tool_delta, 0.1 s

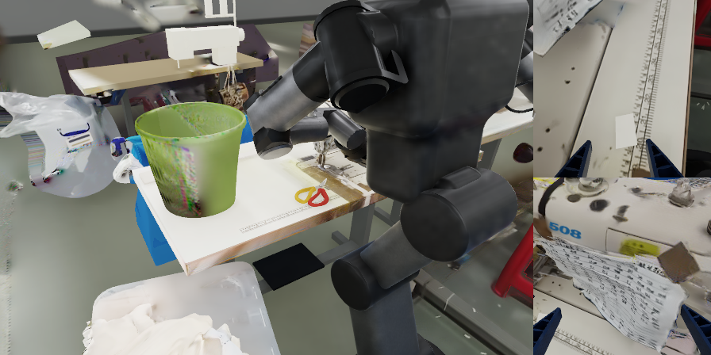R 523 400 1158, -67 60 44, 57 2 82, 101. L 346 569 1043, 52 69 50, 71 -2 -71, 42. Camera 620, 0 50 86, 100 0 0

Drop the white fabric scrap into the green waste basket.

L509506507499499504501
